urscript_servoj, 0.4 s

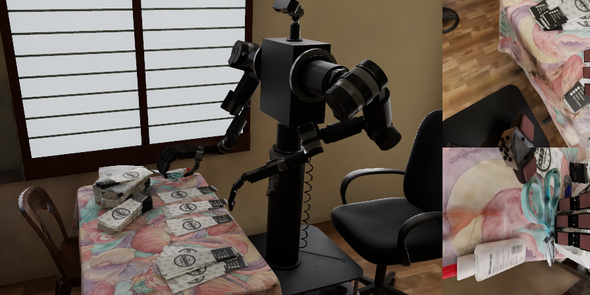R joints 107 -62 -149 -76 -104 44 134, 448 -342 51, 41 84 -35, 86 -49 -15, 75, tips -33 88 164, -3 173 196, -10 196 171, -10 212 140. L joints 126 114 102 109 148 20 80, 206 170 113, -3 -69 -72, -82 -40 42, 117, tips -33 -92 164, 55 -216 210, 50 -244 186, 47 -261 153. Camera 947 1677 957, -32 -88 -34, -94 34 0
servoj([1.8703, -1.0749, -2.6090, -1.3286, -1.8114, 0.7711, 2.3461]) # right
rq_move(91) # right
set_thumb([-0.033, 0.088, 0.164]) # right
set_index([-0.003, 0.173, 0.196]) # right
set_middle([-0.010, 0.196, 0.171]) # right
set_ring([-0.010, 0.212, 0.140]) # right
servoj([2.2033, 1.9852, 1.7839, 1.8978, 2.5898, 0.3506, 1.4045]) # left
rq_move(10) # left
set_thumb([-0.033, -0.092, 0.164]) # left
set_index([0.055, -0.216, 0.210]) # left
set_middle([0.050, -0.244, 0.186]) # left
set_ring([0.047, -0.261, 0.153]) # left

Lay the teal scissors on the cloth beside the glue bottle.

servoj([1.8826, -1.1301, -2.6435, -1.1866, -1.8943, 0.8270, 2.4517]) # right
rq_move(93) # right
set_thumb([-0.032, 0.088, 0.164]) # right
set_index([-0.003, 0.173, 0.197]) # right
set_middle([-0.010, 0.196, 0.172]) # right
rq_move(11) # left
set_thumb([-0.033, -0.092, 0.163]) # left
set_index([0.054, -0.217, 0.211]) # left
set_middle([0.049, -0.244, 0.186]) # left
set_ring([0.046, -0.261, 0.153]) # left
